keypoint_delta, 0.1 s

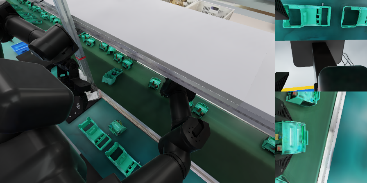R 218 743 576, 23 84 50, 90 0 -43, 70. L -303 574 297, -11 87 -48, -60 -44 -67, 108. Camera 764, 0 78 62, 100 0 0

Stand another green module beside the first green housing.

R505499501536498487462498523 L500500500503502503498498497
